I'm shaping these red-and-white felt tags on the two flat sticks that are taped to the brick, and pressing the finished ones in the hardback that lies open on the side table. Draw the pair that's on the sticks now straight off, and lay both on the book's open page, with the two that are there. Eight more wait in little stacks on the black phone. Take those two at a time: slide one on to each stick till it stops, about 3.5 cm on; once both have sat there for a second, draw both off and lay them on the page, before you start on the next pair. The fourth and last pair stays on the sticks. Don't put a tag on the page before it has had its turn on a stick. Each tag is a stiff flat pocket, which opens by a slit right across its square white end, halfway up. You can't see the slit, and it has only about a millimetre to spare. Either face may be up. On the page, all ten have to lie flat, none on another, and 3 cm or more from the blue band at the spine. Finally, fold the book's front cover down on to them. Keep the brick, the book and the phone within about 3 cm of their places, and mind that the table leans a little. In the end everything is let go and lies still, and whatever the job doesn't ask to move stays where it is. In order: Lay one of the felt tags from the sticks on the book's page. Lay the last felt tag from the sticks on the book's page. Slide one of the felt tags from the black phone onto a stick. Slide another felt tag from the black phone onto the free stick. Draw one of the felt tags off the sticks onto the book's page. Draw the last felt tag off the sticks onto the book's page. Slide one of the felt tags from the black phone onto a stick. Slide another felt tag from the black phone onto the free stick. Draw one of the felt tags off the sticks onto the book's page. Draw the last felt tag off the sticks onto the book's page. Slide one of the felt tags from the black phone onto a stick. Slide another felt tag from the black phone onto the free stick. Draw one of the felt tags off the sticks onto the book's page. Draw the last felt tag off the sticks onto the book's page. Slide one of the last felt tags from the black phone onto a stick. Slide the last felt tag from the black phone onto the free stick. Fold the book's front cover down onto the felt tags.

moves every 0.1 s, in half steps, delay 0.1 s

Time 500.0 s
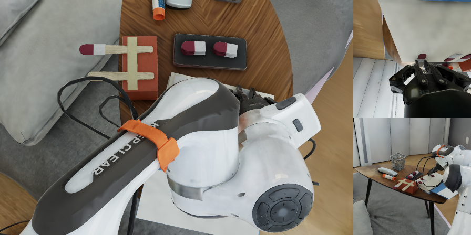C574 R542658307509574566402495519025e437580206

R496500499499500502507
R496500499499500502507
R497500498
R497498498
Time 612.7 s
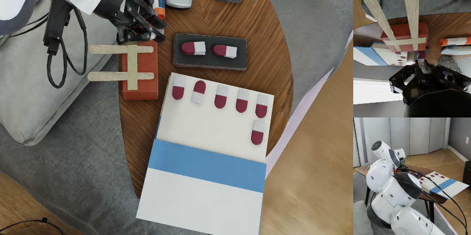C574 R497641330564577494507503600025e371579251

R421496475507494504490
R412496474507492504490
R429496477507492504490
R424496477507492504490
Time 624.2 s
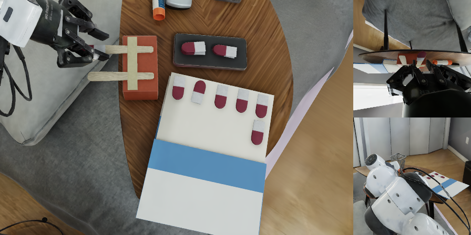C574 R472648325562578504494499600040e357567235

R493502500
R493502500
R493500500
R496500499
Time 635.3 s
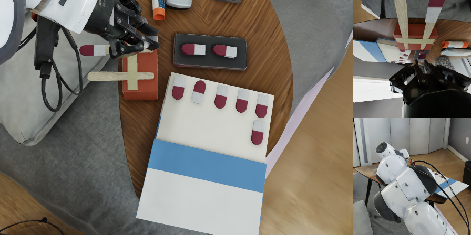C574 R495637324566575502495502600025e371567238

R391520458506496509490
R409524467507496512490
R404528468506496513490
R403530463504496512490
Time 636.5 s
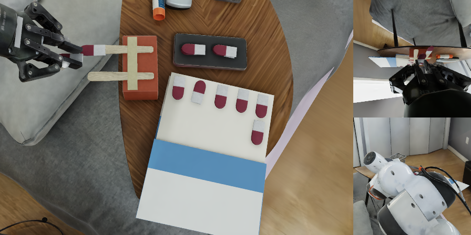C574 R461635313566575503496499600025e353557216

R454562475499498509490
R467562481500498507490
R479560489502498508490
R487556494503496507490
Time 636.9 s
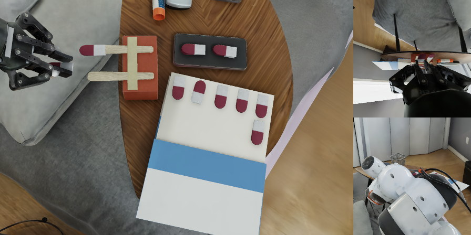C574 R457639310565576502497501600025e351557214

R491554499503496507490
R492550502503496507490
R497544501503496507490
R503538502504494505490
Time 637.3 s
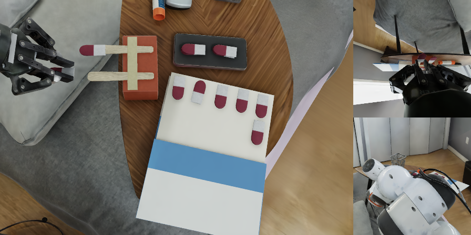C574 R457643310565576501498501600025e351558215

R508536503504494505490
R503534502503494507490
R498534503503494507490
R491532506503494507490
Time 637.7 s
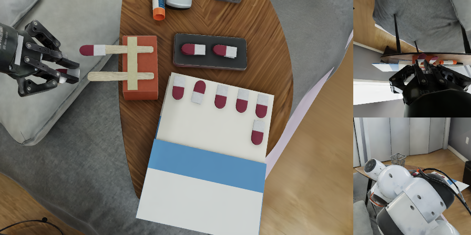C574 R459643309565576501498501600025e351558216

R488532507503494507490
R488530507503494507490
R488530507503494507490
R491528503503494507490
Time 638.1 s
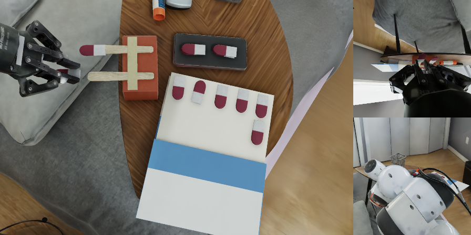C574 R459644310565576501497501600025e352558217

R492522502503496507490
R494514501501498506490
R496508499
R497502501
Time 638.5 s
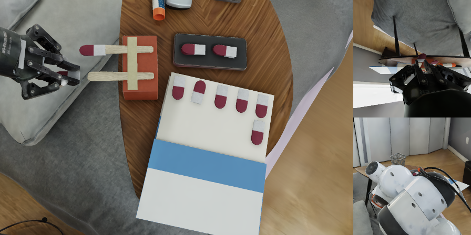C574 R458647310563577503495500600025e353557216

hold
hold
R500496500
R500496500
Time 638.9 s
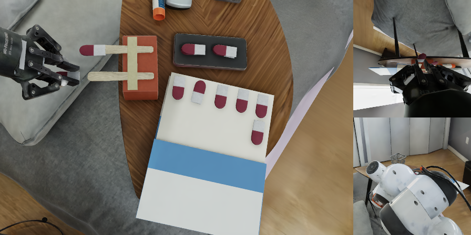C574 R458648310562578504495499600025e354557216

R500496500
R500496500
R500496500
R500496500
R500496500
R504496501
R511496502501498498490
R515498503
R519500503
R522500503500496500490
R523502505
R516502505
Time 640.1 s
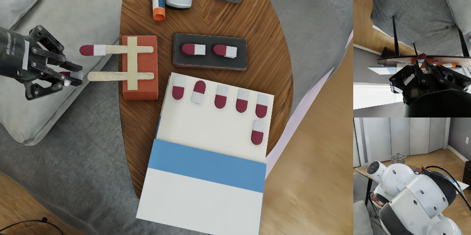C574 R460648310563578504495499600025e355557217

R510500507
R506500506
R506500506
R506500506
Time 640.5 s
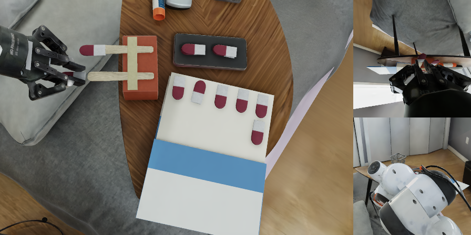C574 R461648310563577504495499600025e355557217

R507500504
R505500503
R502500504
hold
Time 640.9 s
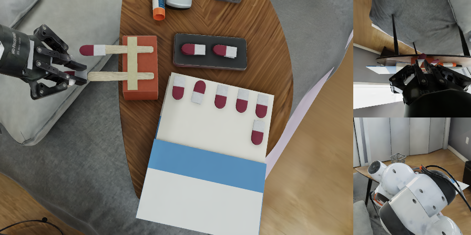C574 R461647310563577504494499600025e356557217

hold
hold
hold
hold
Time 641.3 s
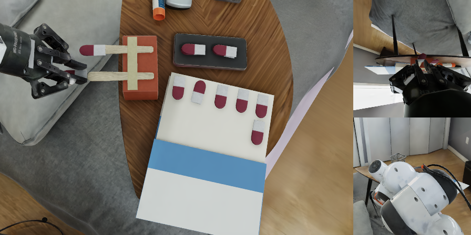C574 R461648311562578505493499600025e357556217

hold
hold
R501502498
R502502497
R502502497
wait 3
R504502498
R506502499
R508500498
R509500501
R511498502
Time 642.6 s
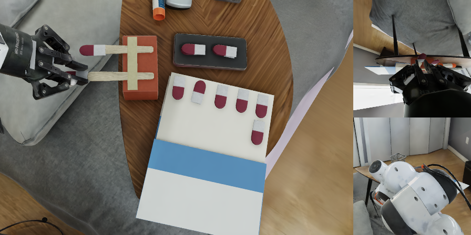C574 R462648311562578505493499600025e357556217

R513498502
R512496500
R512496500
R506494502
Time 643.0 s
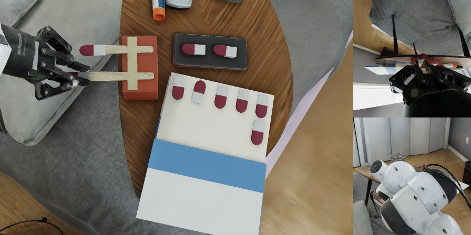C574 R463649310562578504493500600025e358556218

R503494502
R502494504
R502494504
R502494504
R502494504
R502494504
R502494504
R502494504
R502494504
R502494504
R502494504
R502494504
R502494504
R493496503
R486498500
R486498500
R478498500
R474498500
R469500499
R465500499
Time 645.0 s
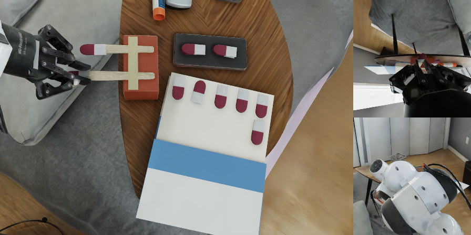C574 R463648311562578505493499600025e358556217

R463502495
R465504491
R475510484
R482518476497506501490
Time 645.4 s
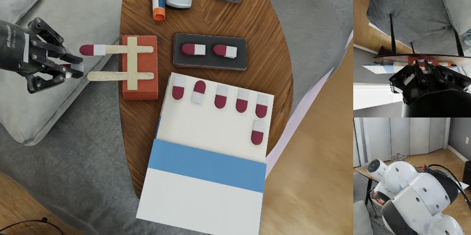C574 R460645313563577508490498599024e357556216

R487520472497506501490
R487522472496506502490
R487524472496506502490
R487526472496506502490
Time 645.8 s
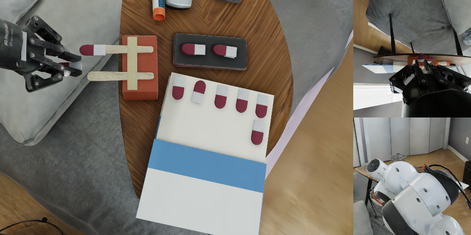C574 R459645314563577508490497599024e356556216

R486524474496506502490
R490518479497506501490
R494510487
R497504493
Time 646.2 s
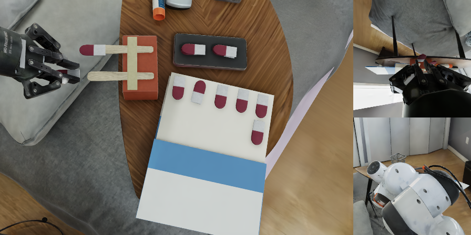C574 R458647311562578506491499600024e355556215

hold
hold
hold
hold
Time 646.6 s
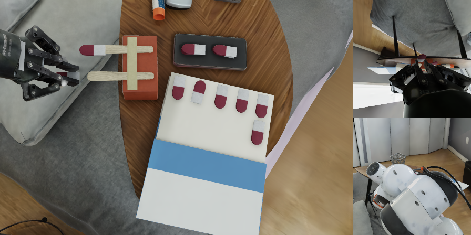C574 R458648310563577505493499600024e354556215

hold
R505498503501500498490
R512498503501500496490
R514498504
R518498505500500493490
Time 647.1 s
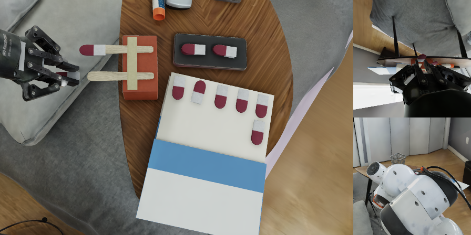C574 R458648310563577505493499600024e354557215

R522498507501500491490
R520498510501500491490
R516498513503498492490
R512496515502498494490
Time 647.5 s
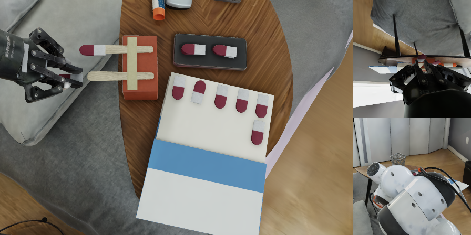C574 R459648309565576503495500600024e353557217

R510496514503498495490
R509498515
R509498515
R508498513
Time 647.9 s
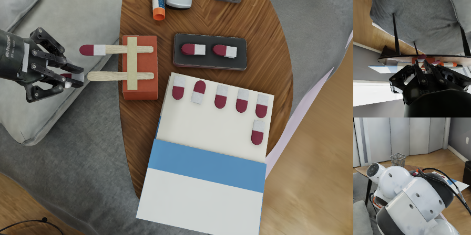C574 R460648309566575504495499600024e352558217

R506496509
R504496505
R502496504
hold
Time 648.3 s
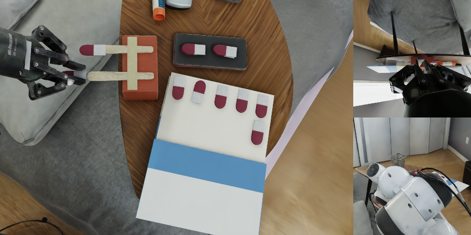C574 R461647310566575505494499600024e352558218

hold
hold
hold
R501504498
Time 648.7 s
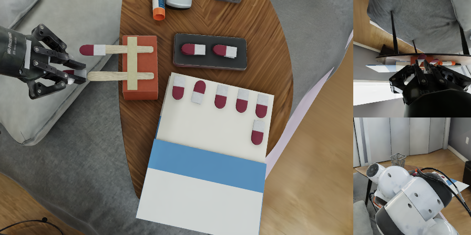C574 R461647311567574505494499600024e352558219

R501504498
R501504498
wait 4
R502502501
R504502501
R509502501
R512502500
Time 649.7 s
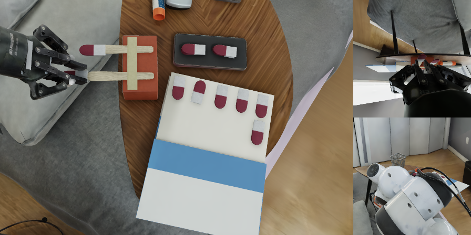C574 R462647311567574505494499600024e353558219

R509500501
R503500502
hold
hold
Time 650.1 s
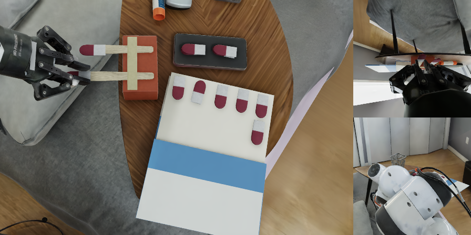C574 R463648310567574505494499600024e353558219

hold
R509500504
R521500501
R521500501
R523500501
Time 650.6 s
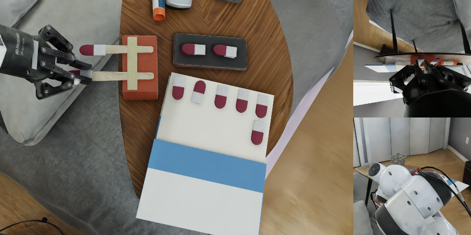C574 R465648311567574505495498600024e355558220

R521500501
R521500501
R513500502
R513502502
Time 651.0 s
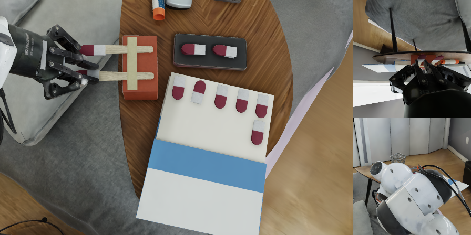C574 R468648311567574505495498600024e357558221

R515502503
R519502500
R517502499
R511500498497496501490
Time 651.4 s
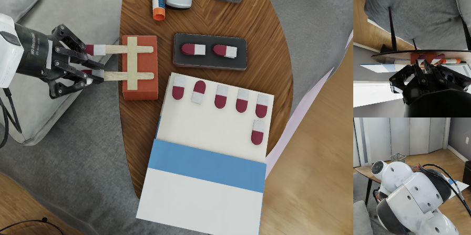C574 R470648311567574505495497600024e358558222

R506500499497496501490
R506500499
R507500497
R507500497
R507500497
R507500497
R507500497
R507500497
R507500497
R507500497
R507500497
R507500497
R507500497496496499516
R507500497496496499516
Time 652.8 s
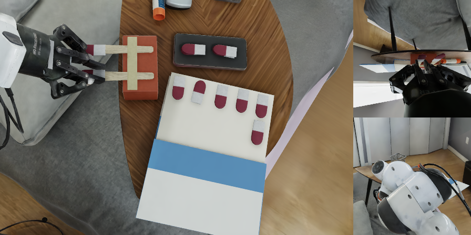C574 R470648311566575505495497600024e359558222

R507500497496496499516
R506500499497496501508
hold
R497502501
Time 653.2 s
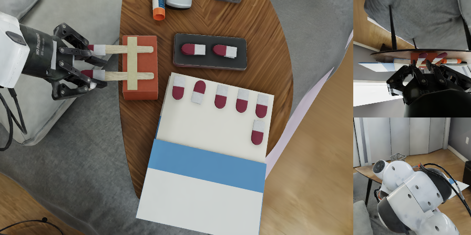C574 R471648311567574505494499600040e359558222

R494502501
R496502499
hold
hold
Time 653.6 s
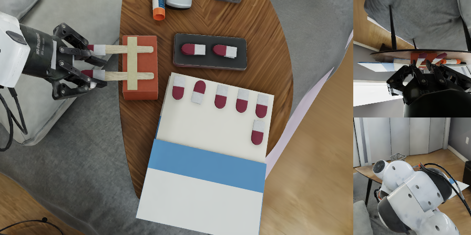C574 R471648311566575506493499600040e359558222

hold
R498484499
R498468499
R499456516499502502500
R498450532499504504500
R498462544498504506500
R497476546498504506500
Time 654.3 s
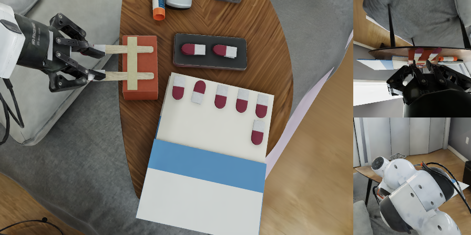C574 R471642314566575507492498600040e360557221

R498490539497506508500
R499500531496506507500
R496504524496506507500
R496506514497506505500
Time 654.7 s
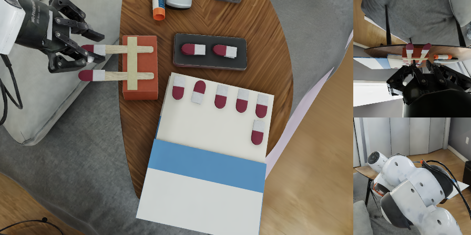C574 R471640321565576507492498600040e364558223

R495506511497506505500
R495508511495506504500
R496510514495506504500
R496510514495506504500
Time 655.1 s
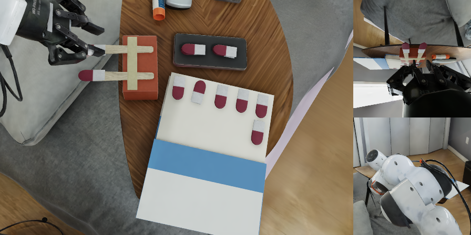C574 R471639324564577507493497600040e365558225

R497512508493506503500
R499514502494506501500
R499514497494506501500
R499516494494506501500
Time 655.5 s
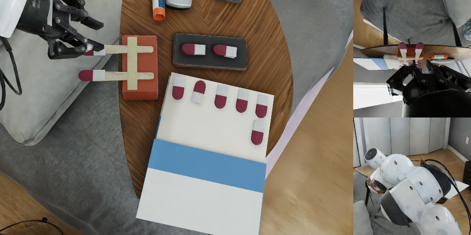C574 R470638326563577507493496600040e366559226

R499516494494506501500
R499516494493506500500
R499512497494504498500
R501508498
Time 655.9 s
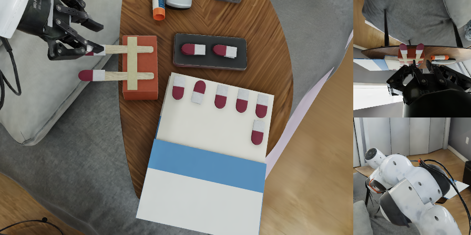C574 R470640325562578506494498600040e365559226

R503504499
hold
hold
hold
